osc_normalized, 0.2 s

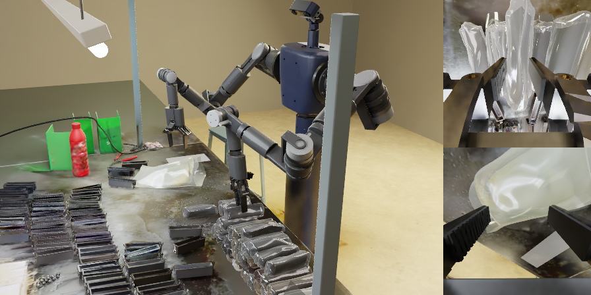R 441 -416 171, -7 2 -100, 64 -76 -6, 74. L 393 254 171, -8 14 -99, -5 99 14, 31. Camera 984 1681 956, -32 -88 -34, -94 34 0

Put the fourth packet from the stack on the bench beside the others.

[0.000, 0.000, 0.000, 0.000, 0.000, 0.000, -0.97, 0.001, -0.002, 0.004, 0.000, 0.000, 0.000, 0.28]
